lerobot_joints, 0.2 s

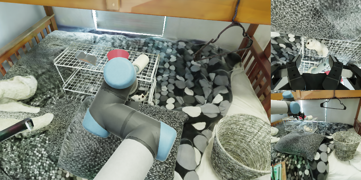R joints -150 -98 104 -129 -77 158, 438 -382 441, 46 -34 -82, 57 82 -2, 62. Camera 10 -155 938, 61 -36 -71, -49 -87 1
{"j1.pos": -150.3, "j2.pos": -97.6, "j3.pos": 103.7, "j4.pos": -128.8, "j5.pos": -76.7, "j6.pos": 158.1, "grip.pos": 73}

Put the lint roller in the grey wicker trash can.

{"j1.pos": -135.4, "j2.pos": -86.2, "j3.pos": 95.7, "j4.pos": -142.8, "j5.pos": -95.9, "j6.pos": 186.5, "grip.pos": 73}
